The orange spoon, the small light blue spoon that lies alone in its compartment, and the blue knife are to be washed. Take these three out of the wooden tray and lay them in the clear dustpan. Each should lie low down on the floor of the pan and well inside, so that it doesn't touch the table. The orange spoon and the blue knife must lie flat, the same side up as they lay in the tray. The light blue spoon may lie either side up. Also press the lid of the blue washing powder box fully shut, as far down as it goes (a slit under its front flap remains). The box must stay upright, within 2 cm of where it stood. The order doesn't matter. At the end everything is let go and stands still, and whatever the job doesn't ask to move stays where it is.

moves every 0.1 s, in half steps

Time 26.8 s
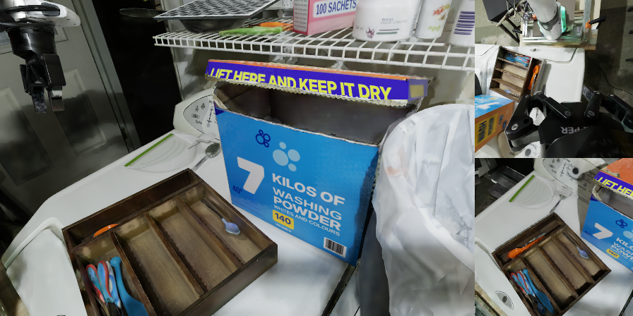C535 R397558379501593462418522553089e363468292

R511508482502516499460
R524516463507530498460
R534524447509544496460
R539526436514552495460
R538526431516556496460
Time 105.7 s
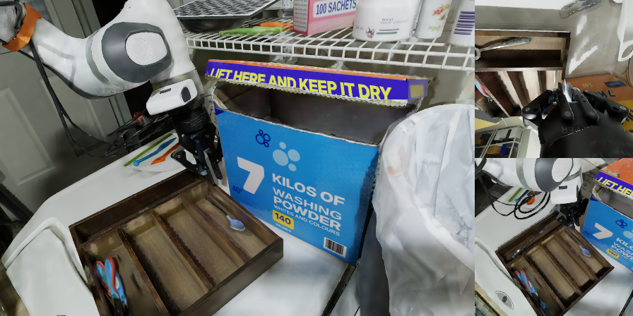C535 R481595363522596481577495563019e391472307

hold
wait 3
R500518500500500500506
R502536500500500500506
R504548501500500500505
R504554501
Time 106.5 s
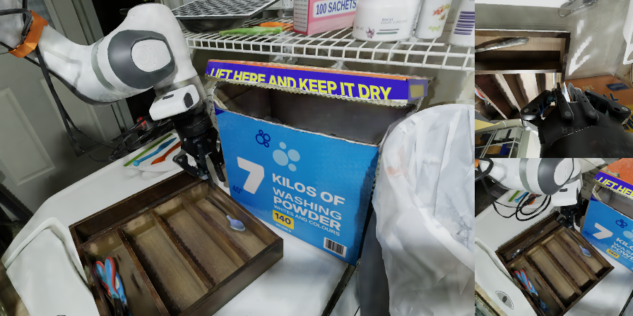C535 R482599364522595480577495563025e393473308

R504542501
R506534501
R508524502
R507516504
R507514504
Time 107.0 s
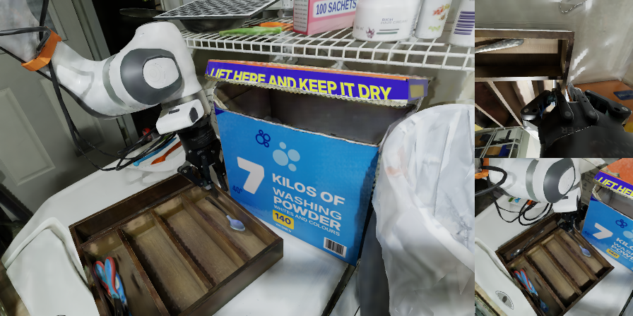C535 R482606364522596480577495563025e397475310

R505516503
R504514501
R502516500
R502518500
R502516500
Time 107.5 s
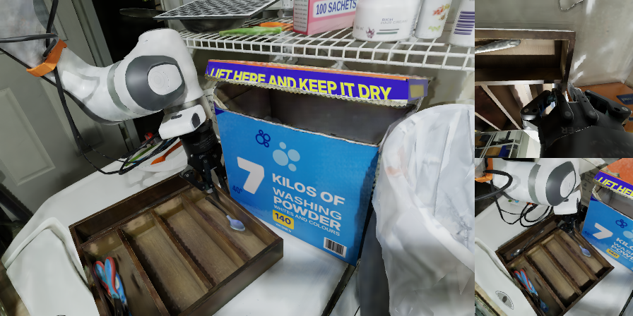C535 R483608364522596480577495563025e399476311

R502512500
R502506500
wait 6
R491500494
R486500490
R481500487
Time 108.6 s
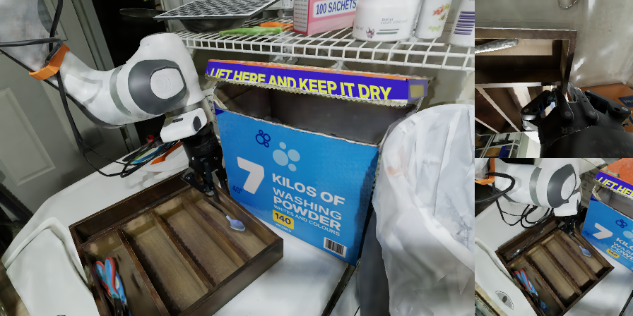C535 R483610364522596480577495563025e400477311

R479500486
R475498483
R470498480
R465498475
R463498474
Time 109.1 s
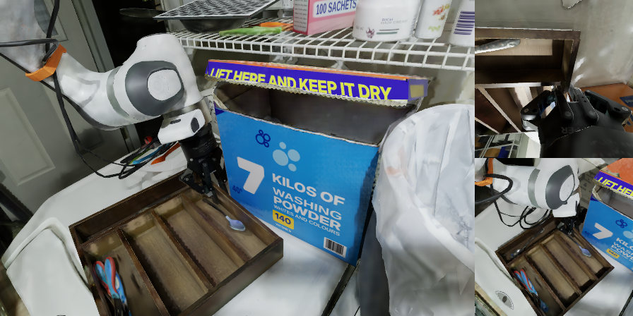C535 R482610363523596481577494563025e399476311

R467498477
R472498480
R475498483
R479498486
R481498487
